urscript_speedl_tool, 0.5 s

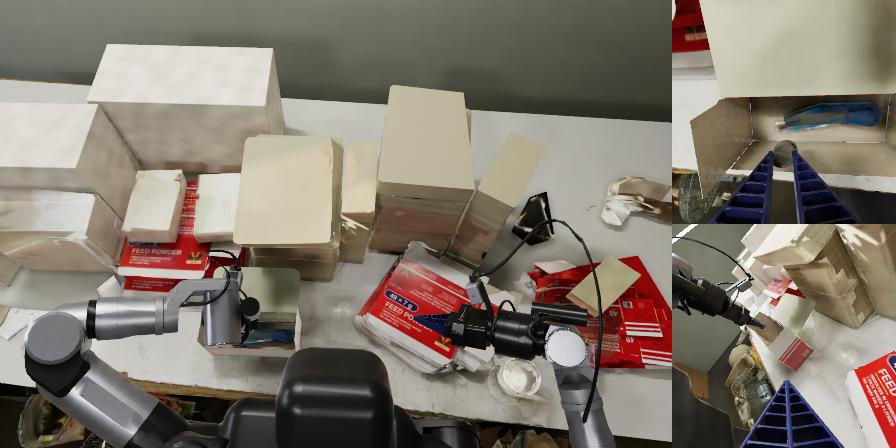R 174 963 264, -90 30 31, 43 65 63, 0. L -252 1097 285, -13 97 21, 99 14 -4, 19. Camera 1242, 0 89 45, 100 0 0

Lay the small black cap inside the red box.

speedl(in_tool([0.000, 0.000, 0.000, 0.00, 0.00, 0.00]), a=5) # right
rq_move(255) # right
speedl(in_tool([-0.001, 0.002, 0.108, 0.00, 0.00, 0.00]), a=5) # left
rq_move(239) # left
